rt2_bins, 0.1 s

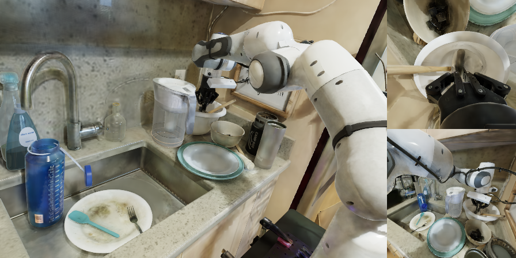R 727 -345 284, 7 -3 -100, 29 96 0, 14. Camera 40 518 661, 58 -70 -41, -71 -69 17

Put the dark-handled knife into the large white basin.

0 128 128 128 128 128 128 160
